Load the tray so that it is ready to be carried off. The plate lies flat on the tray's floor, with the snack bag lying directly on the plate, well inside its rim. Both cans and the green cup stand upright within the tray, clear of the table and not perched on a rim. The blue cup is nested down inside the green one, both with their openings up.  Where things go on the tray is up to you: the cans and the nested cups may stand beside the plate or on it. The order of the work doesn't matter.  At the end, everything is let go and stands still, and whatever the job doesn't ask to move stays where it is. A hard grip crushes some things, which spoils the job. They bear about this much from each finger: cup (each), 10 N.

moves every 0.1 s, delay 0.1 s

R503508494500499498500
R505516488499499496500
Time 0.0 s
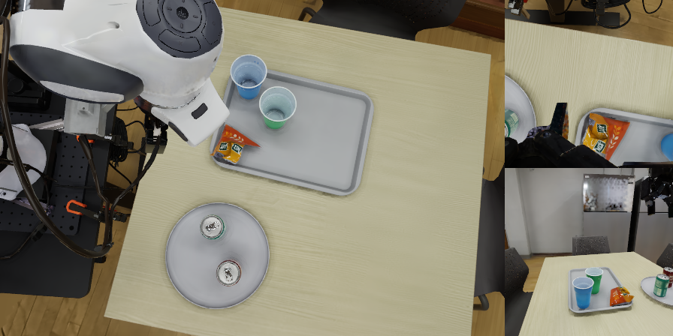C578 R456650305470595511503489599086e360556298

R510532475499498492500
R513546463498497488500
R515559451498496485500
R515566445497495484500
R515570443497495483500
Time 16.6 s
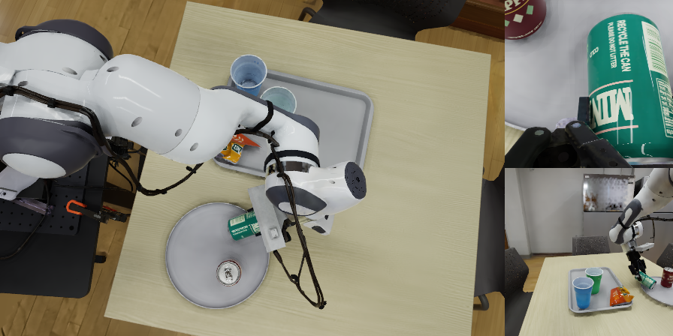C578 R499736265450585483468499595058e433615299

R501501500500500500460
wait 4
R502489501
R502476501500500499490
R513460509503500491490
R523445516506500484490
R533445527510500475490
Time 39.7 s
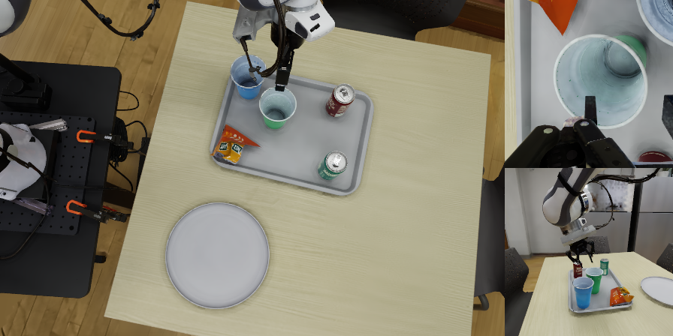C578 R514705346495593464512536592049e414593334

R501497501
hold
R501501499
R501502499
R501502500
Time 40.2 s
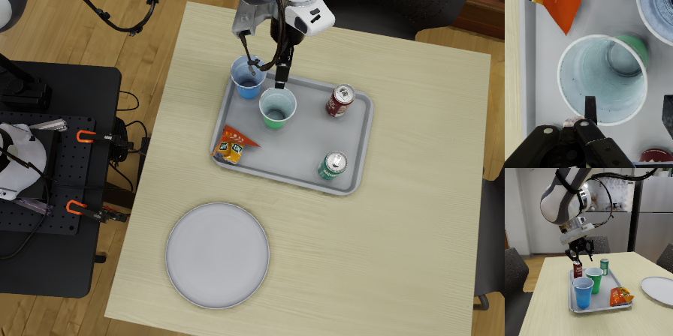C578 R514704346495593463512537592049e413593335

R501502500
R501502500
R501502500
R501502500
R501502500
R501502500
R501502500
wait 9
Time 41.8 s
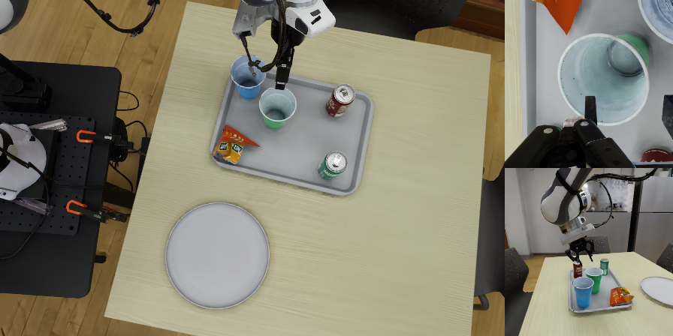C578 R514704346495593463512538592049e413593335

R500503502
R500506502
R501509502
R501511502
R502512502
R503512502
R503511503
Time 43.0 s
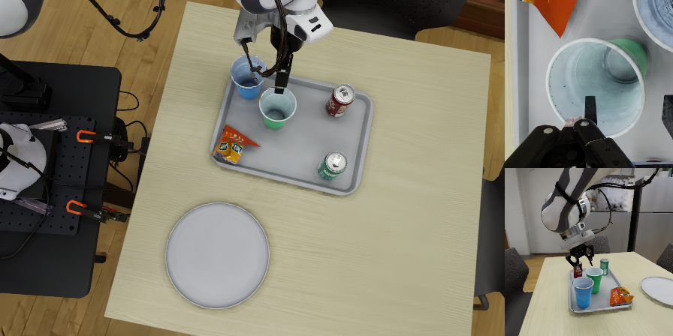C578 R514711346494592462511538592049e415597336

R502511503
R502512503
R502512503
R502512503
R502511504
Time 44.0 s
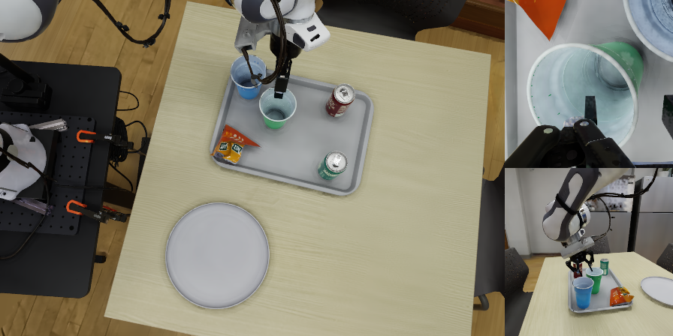C578 R514718346495592462510539592049e417600337

R502511503
R502511504
R502509504
R502506504
R502504504
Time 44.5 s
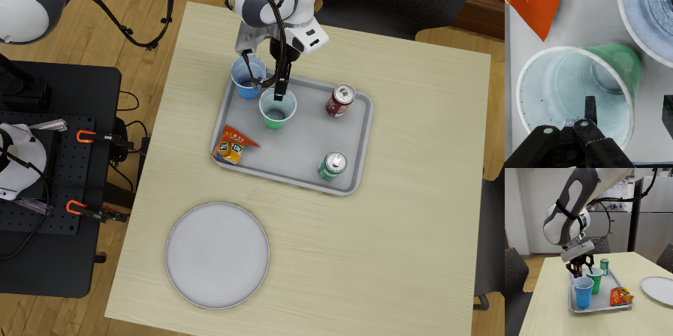C578 R514721346495592462510539592049e418602337

R501502504
R501502503
R500502503
R499501502
hold
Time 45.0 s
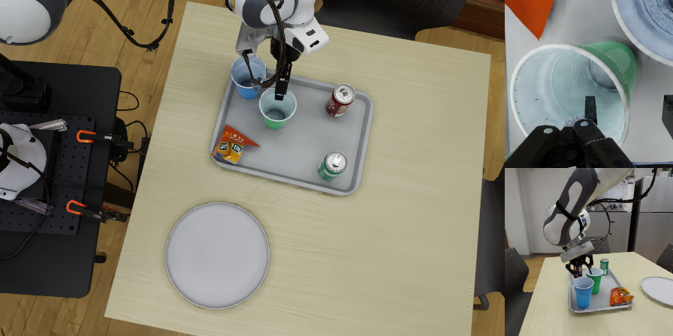C578 R515722347495593463511538592049e418602337

hold
hold
hold
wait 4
R499500499500499500460
R499500499500499500460
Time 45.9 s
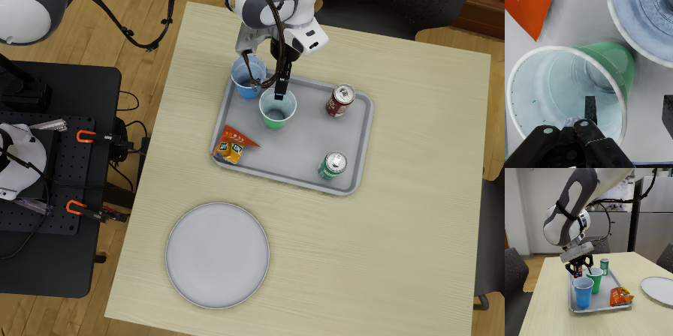C578 R515722347495593463512537592046e418602337

R499499500500499500461
R499499500500500501471
R500498500500500501481
R500498500500500501491
R500498500
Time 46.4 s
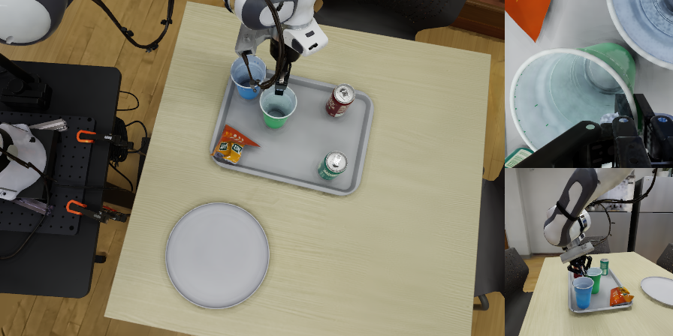C578 R514722347495593463512537592007e418602337

R500498500
R500498500
R500498500
R500498500
R500498500
hold
R499498495
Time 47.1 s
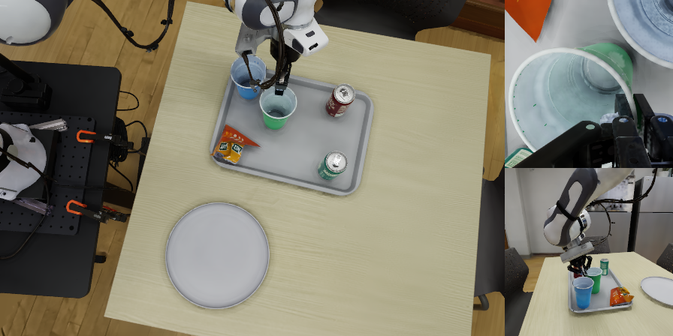C578 R515722347495593463512537592008e418602337

R498499490
R497498485
R496497481
R494488480
R493480479
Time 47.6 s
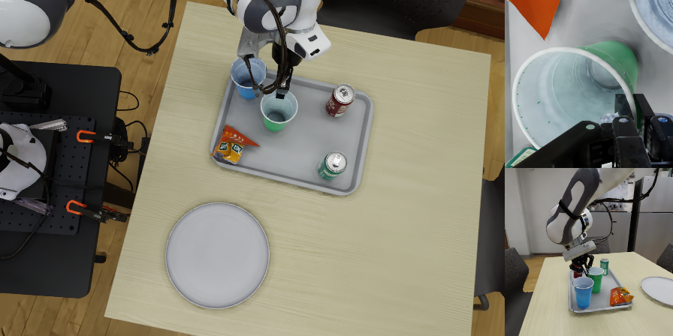C578 R515721343494593464512537592008e418601335

R493472482
R493468484
R492476487
R492485490
R493495491497499499500
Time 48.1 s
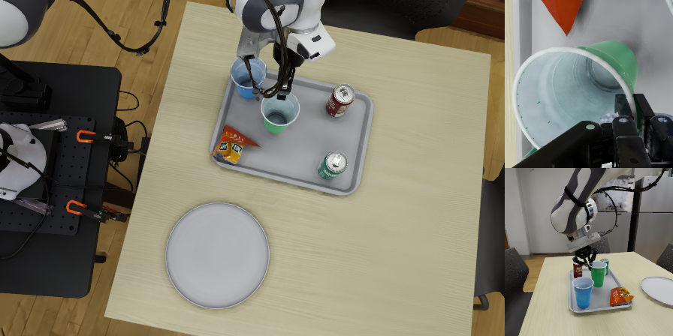C578 R515712340494594466512535593008e417596333

R494500492497499499500
R495501492497498499500
R496500493497498499500
R497499495498499498500
R499499497
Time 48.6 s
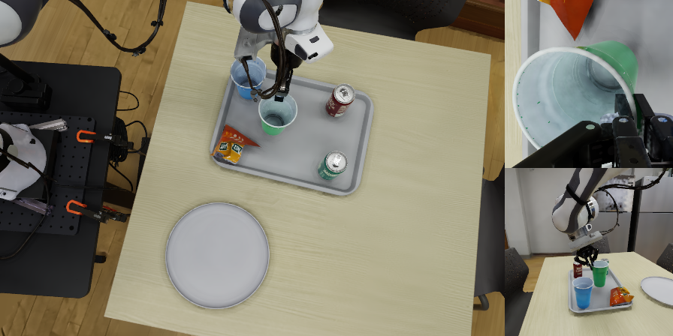C578 R513712338493593464511537592008e416594332

hold
hold
hold
hold
hold
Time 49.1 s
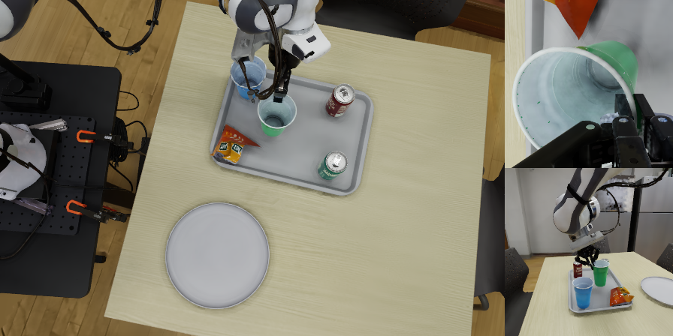C578 R513712338495593464511537592008e415593333

hold
hold
R509494498500494500500
R516488496500488501500
R529477491501477501500
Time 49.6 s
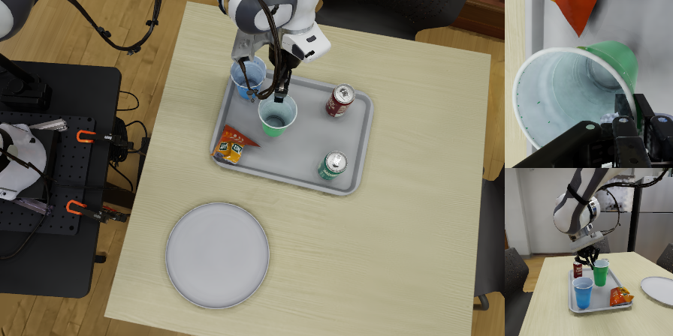C578 R514711337497593463509537592008e415592332

R540468488502469502500
R550460484503462502500
R555456483504459503500
R558456483504456503500
R559458484504454503500
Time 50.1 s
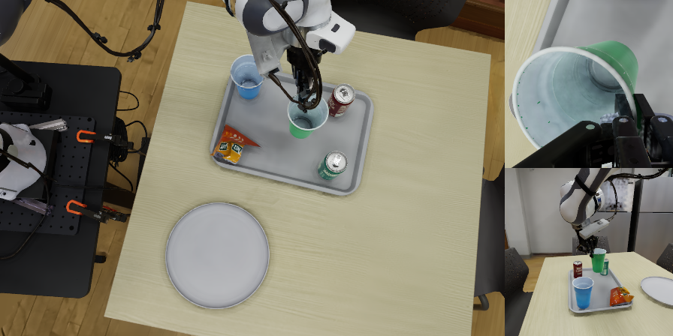C578 R530697332512593466468536588008e415590326

R557473485503455503500
R555486487503457503500
R546514490502465502500
R540538493502472502500
R529561498502482502500
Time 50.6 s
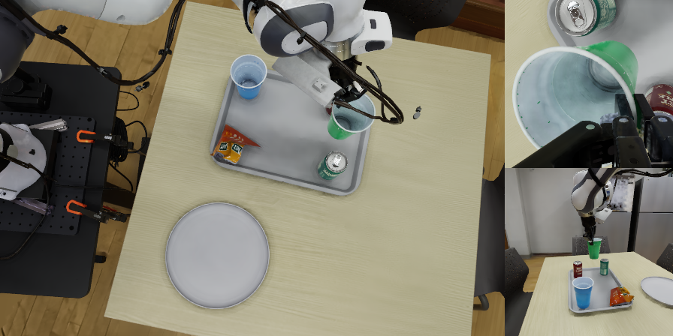C578 R546691326524594478431533564008e419592318

R522574501501489501500
R517570503501494501500
R515561503501496500500
R515545502501497500500
R515533500
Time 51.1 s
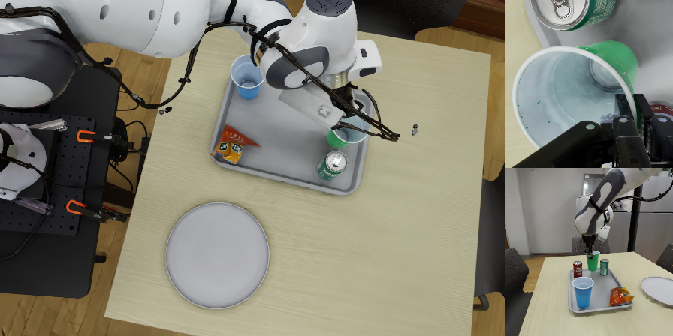C578 R548714326524595480425532558008e426602318

R514522499
R513517498
R512512498
R512509498
R511507498
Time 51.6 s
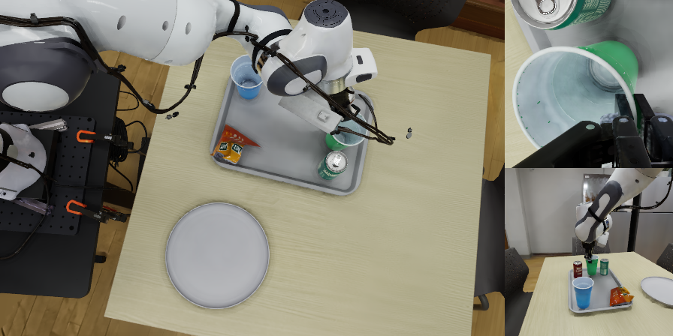C578 R548719326525595480424532557008e428606318

R511506498
R510506498
R510506498
R509506498
R507504499
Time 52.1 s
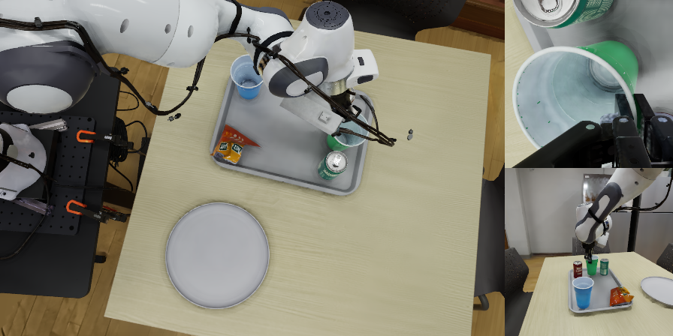C578 R550720326525595480425532557008e429608318

R505501500
R502499501
R500498502
R498498501
R497499500
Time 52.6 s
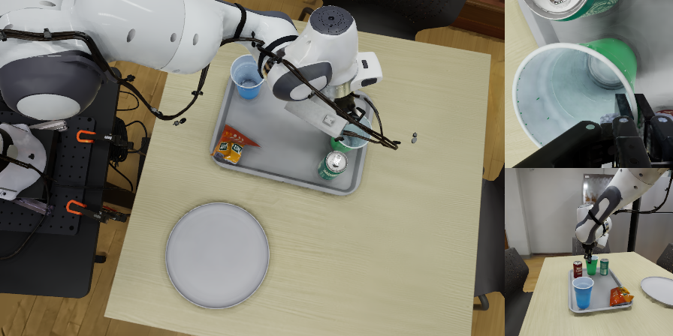C578 R552721326526595481424532557008e430610317

R496500499
R496500499
R497499499
R497499500
R498499500
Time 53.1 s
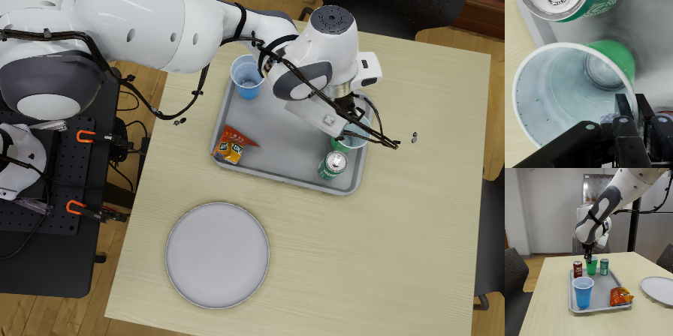C578 R552721326525595481424531557008e430610317

R498499500
R498499500
R498499500
R498499500
R498499500
R498499500
R498499500
R498499500500500500532
R498499500500500500532
R498499499500500500529
R498499499500501500519
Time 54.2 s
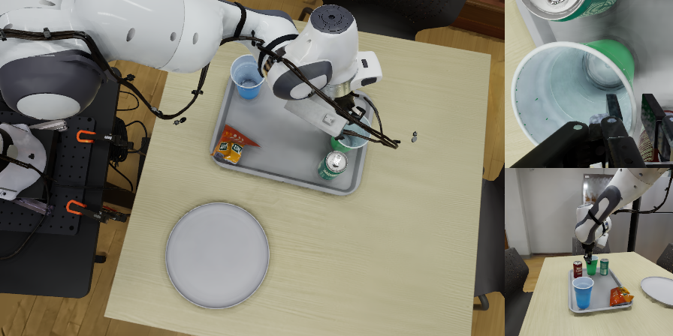C578 R551721326525595481424531557029e430610317

R499499499500501500510
hold
hold
hold
hold
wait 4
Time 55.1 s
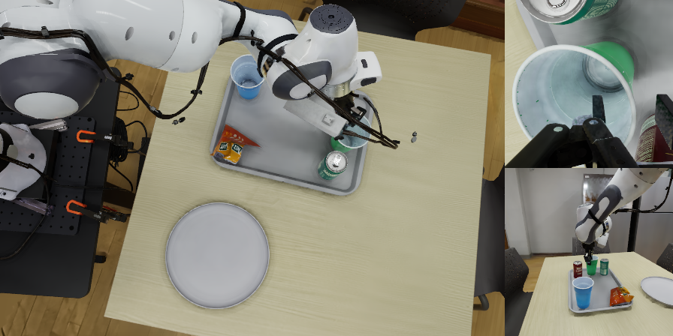C578 R551720326525595481424531557040e429609317

R498490502
R496478502
R482467511
R468460518
R448465529499500500500
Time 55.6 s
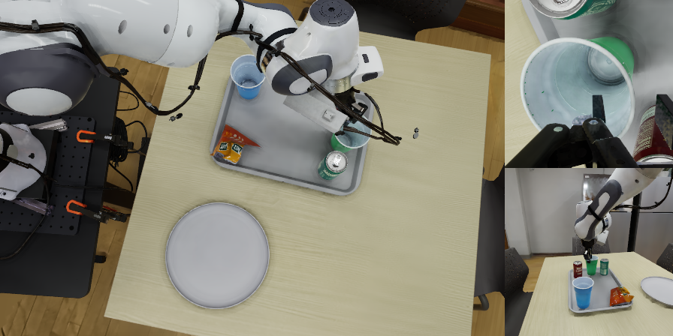C578 R549714328526595481425532558040e426603318

R432472535
R423482539498499499510
R420488540498498497510
R420492539499498496507
R421492538499498496500
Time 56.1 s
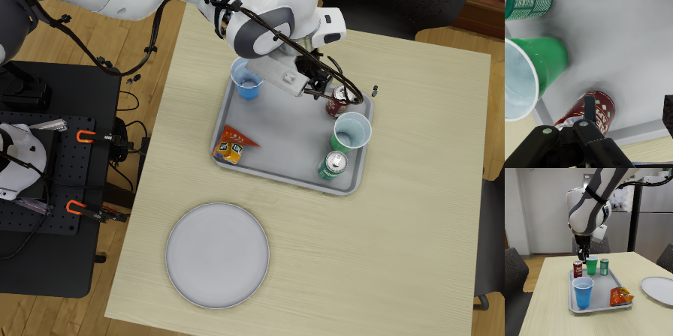C578 R525707344525594478425533558050e413586324

R423491538500498496500
R425490539500498496500
R431489538501498496500
R437490536501498496500
R450490530501498496500
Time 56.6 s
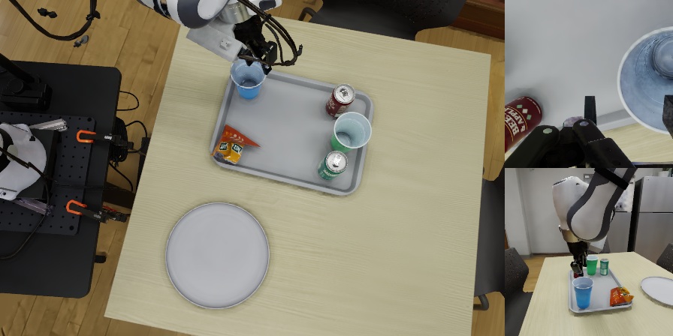C578 R497706358526594476426535557050e399575328

R462491525501497496500
R480492515501497497500
R493493509501498497500
R503494504501498497500
R507495503501498497500
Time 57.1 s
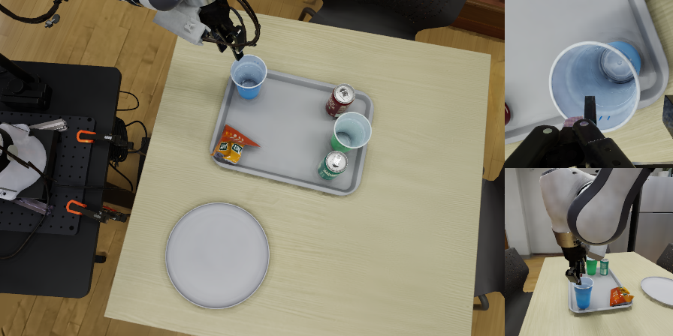C578 R485705363527593476426536557050e392571328

R508495504501497497500
R508495506501497497500
R507496506501497498500
R505497505
R504499503
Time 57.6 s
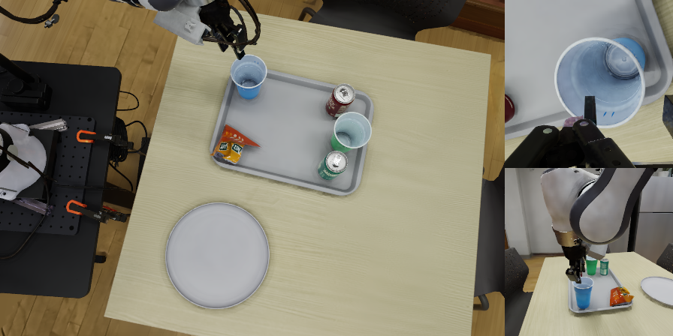C578 R486704364529593477426537556050e392570327

R503500502
R502501501
R502501501
R502501501
R502501501
R502501501
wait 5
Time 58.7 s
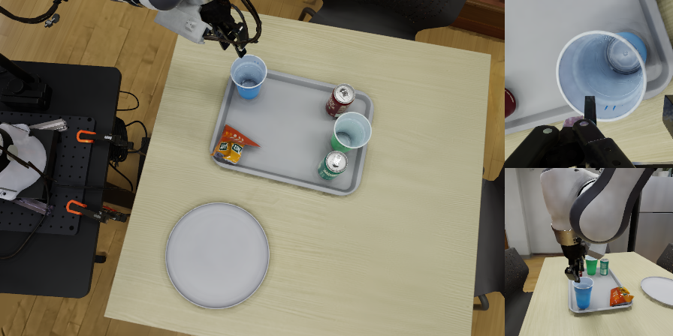C578 R487703364530593478426537556050e392570327

hold
hold
hold
hold
hold
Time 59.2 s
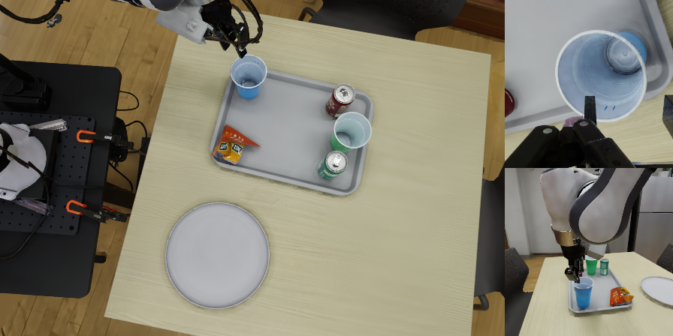C578 R487704364530593478426537555050e392571328

hold
R499502499
R499505499
R499508499
R499510500
R500511500
R501511501
R502511502
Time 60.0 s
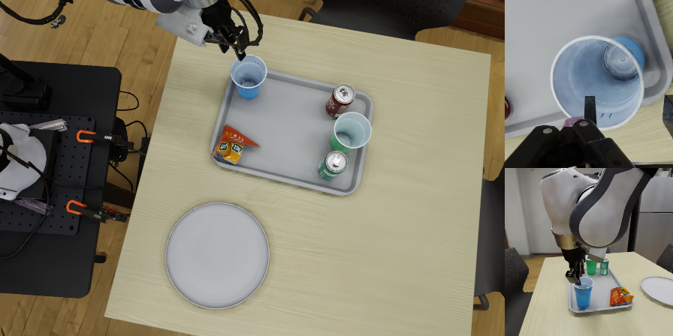C578 R486707364529593477425537555050e393572329

R502511502
R503511502
R503511501
R503511501
R503510501501502498500
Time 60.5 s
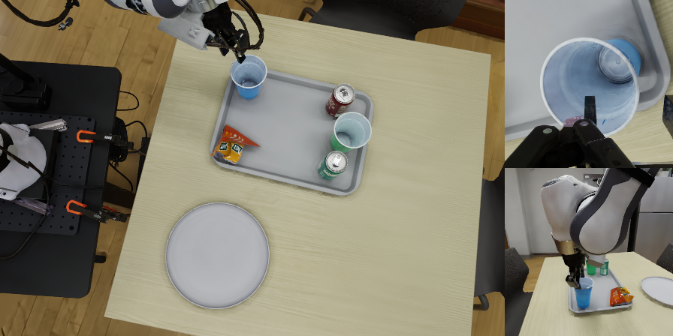C578 R486711364528593477424536554050e395573330

R503510501501502498500
R503510501501502497500
R503511501501501497500
R503511500501501498500
R503510500
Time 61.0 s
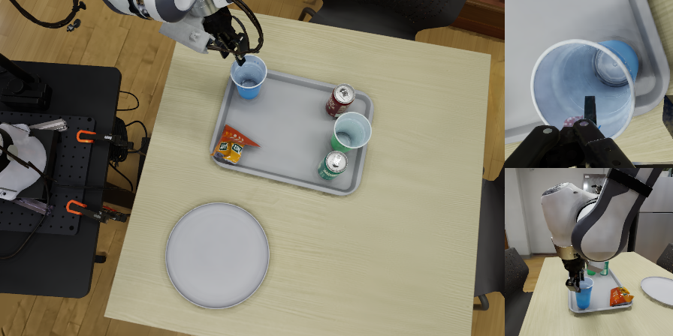C578 R486715364528593477424536554050e397575332

R504510500501502498500
R504510500501502497500
R503510500501502497500
R503511500501501497500
R503509500
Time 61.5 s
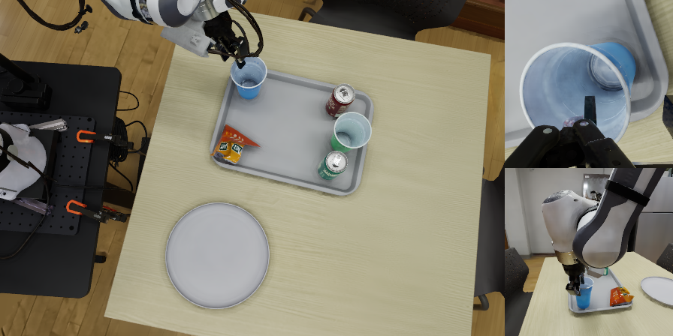C578 R486718364528593477425536555050e398577333

R503509500
R504509500
R504507500
R503504500
R503502500
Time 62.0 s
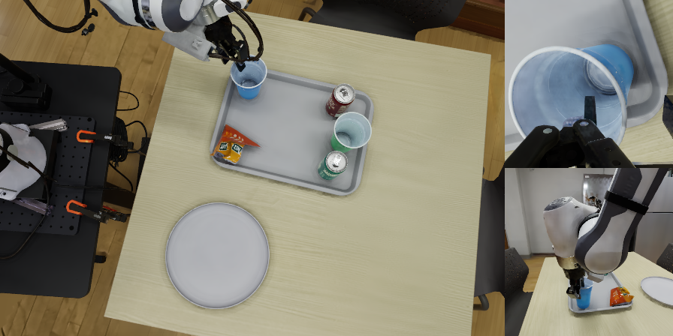C578 R486721364528593477424536554050e399579334

R503500500
R503499500
R503499500
hold
hold
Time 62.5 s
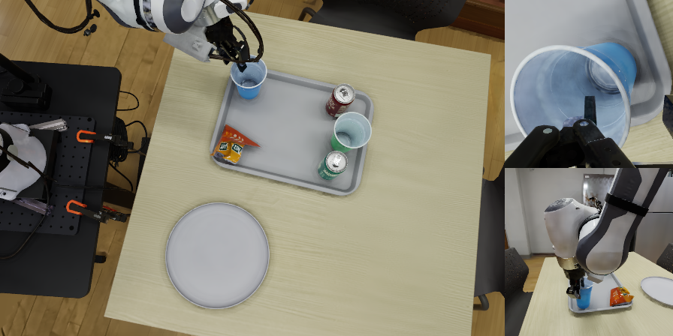C578 R487721364530593477426537555050e400579334

hold
R498500501
hold
hold
hold
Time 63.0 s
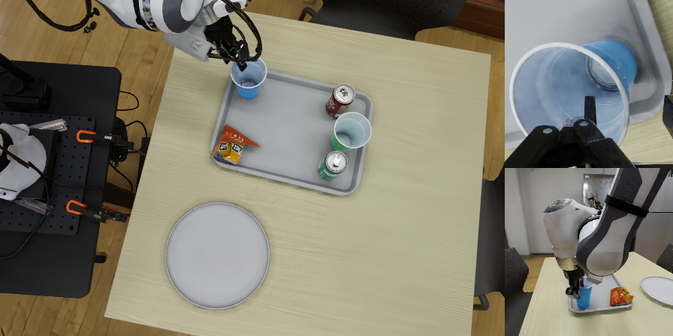C578 R487721365530593477426538556050e399579335

hold
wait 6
R499500499500500501460
R499500499500500501460
R499500500500500501461
R499500500500500501471
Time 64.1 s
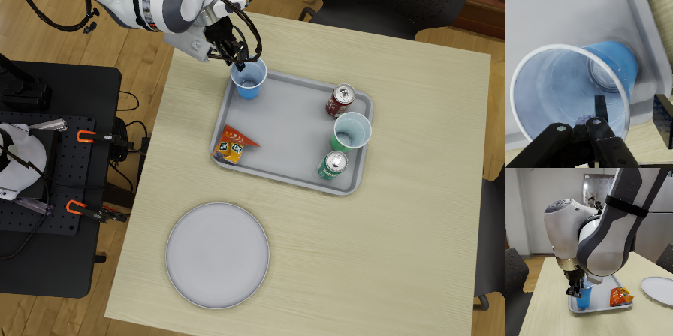C578 R487722364530593477426538556027e399579335

R499500500500500501481
R499500500500500501490
hold
hold
hold
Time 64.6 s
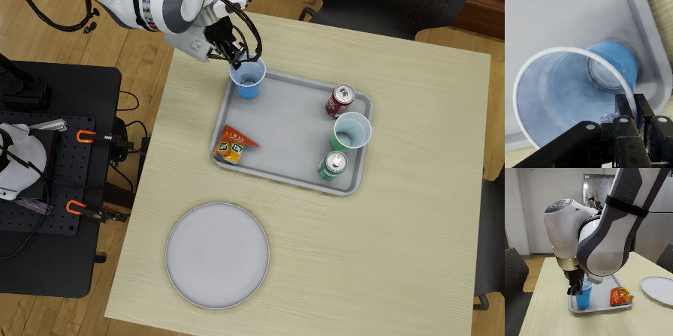C578 R487722364530593477426538555007e399579335

hold
hold
hold
hold
R505498496
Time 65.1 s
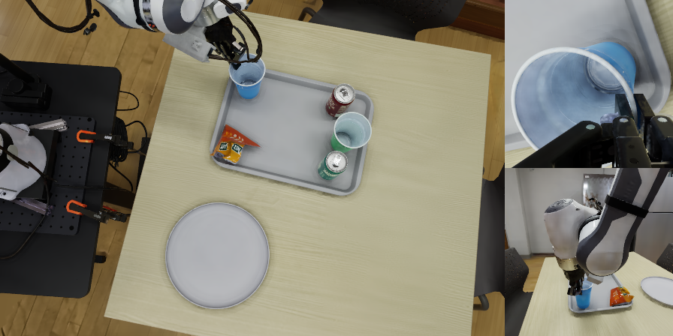C578 R487722364529593478426537556007e400579335

R510498492
R515495489
R518493487
R518479490
R515467493
R512453496
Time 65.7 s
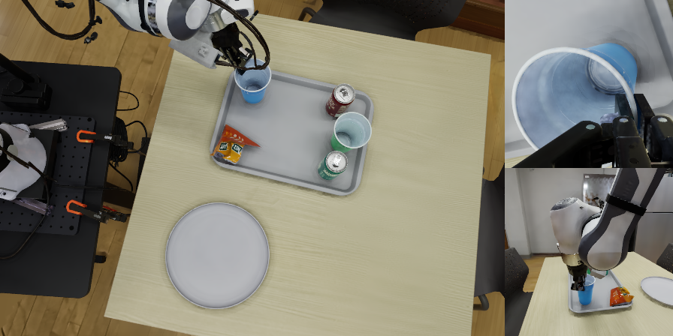C578 R492719360529593477426537556007e400578332

R508443498
R505444499
R503449498
R501467498
R499483498
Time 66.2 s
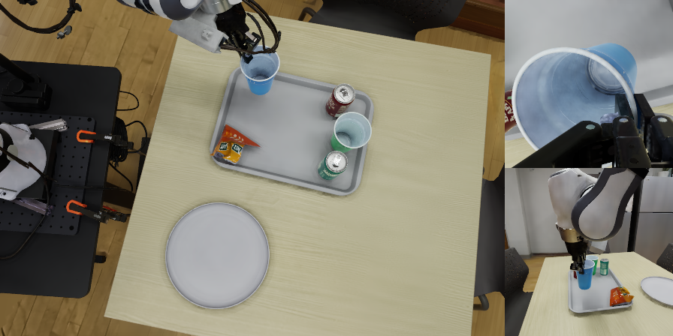C578 R495700359530593477426537556007e395572326

R498495498
R497501498
R497501499
hold
hold
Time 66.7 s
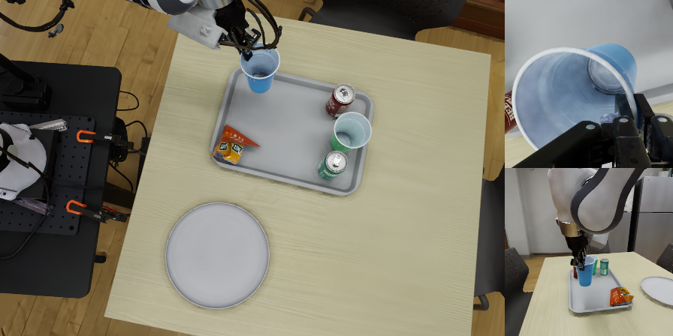C578 R494699359529593477425537555007e394570324

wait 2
R508496495
R515494491
R529490483
R542486478
R555482472501500500500
R563482469
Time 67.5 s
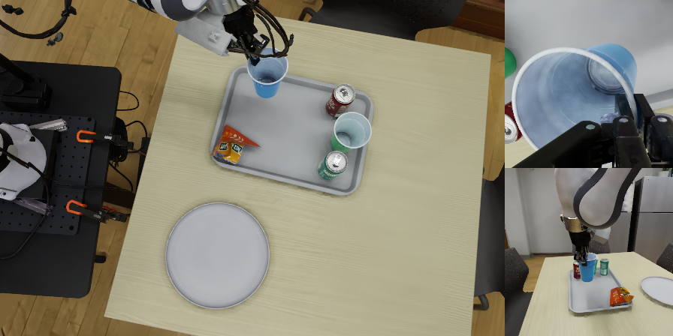C578 R502695352529593478426536556007e396571322

R568484468
R571487469
R572489471499499501500
R573490472
R574491473
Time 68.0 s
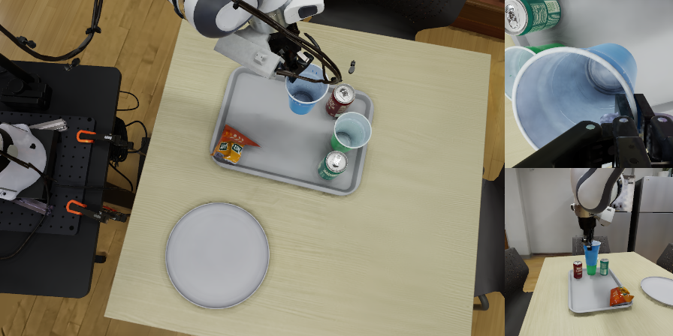C578 R523686337528594479426535557007e403575318

R575492472500499501500
R572496474
R568500476
R556510484
R544519491
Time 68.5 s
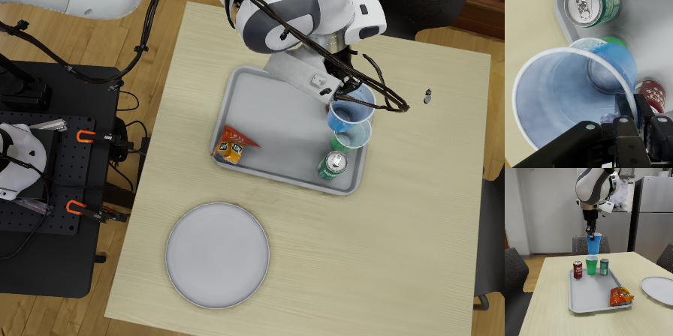C578 R544680325527594480426534558007e413583315

R530520499
R521517503
R515511505
R512507505
R510505504
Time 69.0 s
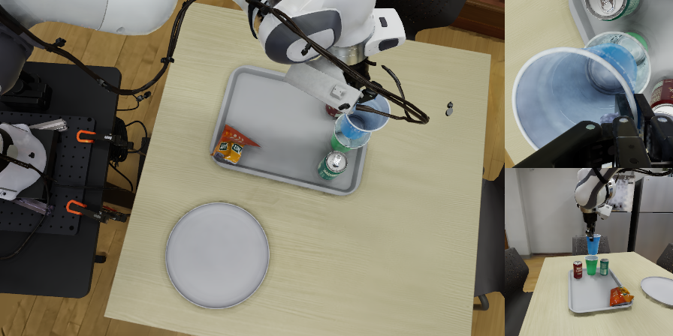C578 R549684324527594480425534557007e419589315

R509506503
R508507502
R506506501
R504504501
hold
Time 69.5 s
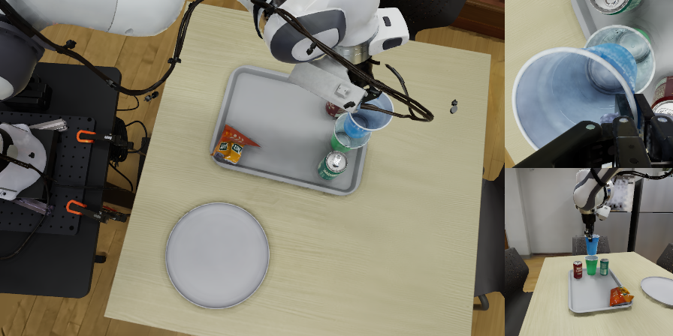C578 R551686325527594479425534557007e420592315

hold
R499497499
R498498499
R498499499
R497499499
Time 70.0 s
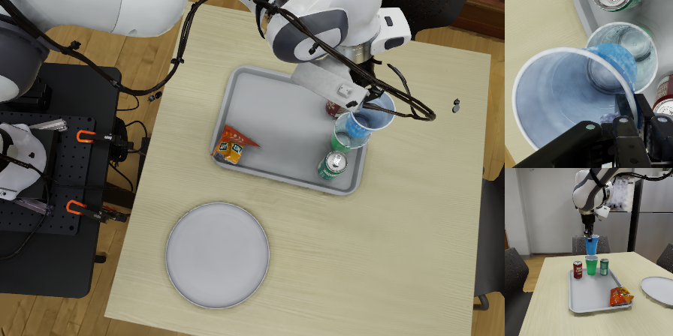C578 R552686325528594479425535557007e421592316

R497499499
R497499499
R497499499
R497499499
R497499499
R497499499
R497499499
R497500500
R497500500
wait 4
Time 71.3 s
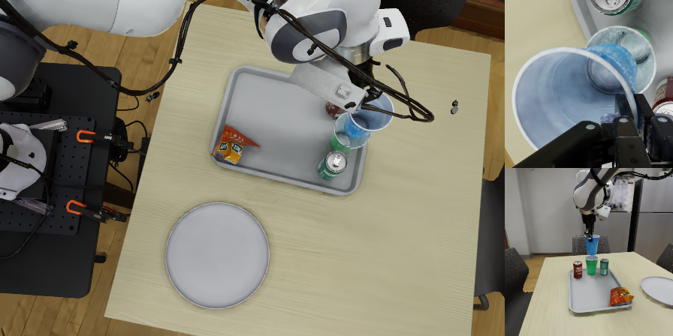C578 R551686325527594479425534557007e421592315

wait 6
R501512500
R500523501
R500537501
R502548501
R504553501
R506554501
